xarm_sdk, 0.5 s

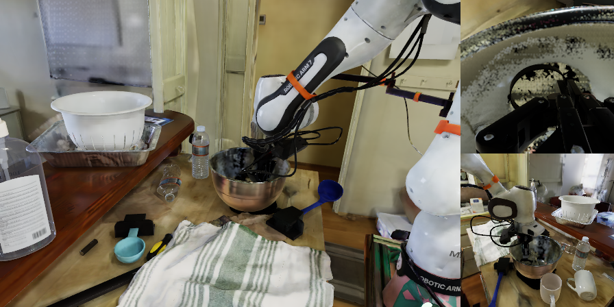R 433 -163 76, 0 1 -100, 27 96 1, 3. Camera 218 630 539, 34 -85 -39, -92 -39 5
arm.set_servo_cartesian([432.9, -163.1, 75.5, 179.5, 0.0, 164.2])
arm.set_gripper_position(31)

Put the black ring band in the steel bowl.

arm.set_servo_cartesian([442.0, -159.1, 45.6, 180.1, -0.3, 163.4])
arm.set_gripper_position(0)
